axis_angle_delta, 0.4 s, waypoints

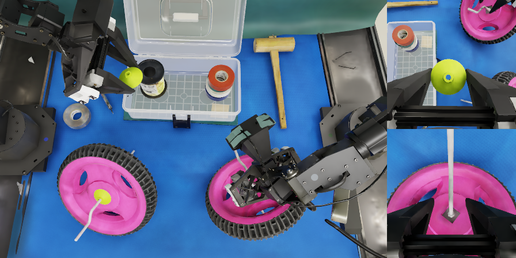R -123 -139 154, 30 20 -93, 54 -84 -1, 41. L 10 92 338, -6 -69 -72, -100 9 0, 42. Camera -266 -23 805, 35 1 -93, 0 -100 -1

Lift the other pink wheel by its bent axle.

right position: -0.1 -0.1 -2.1; rotation: -0.83 -0.46 -0.33 0.8; gripper: 4.0
left gripper: 3.5
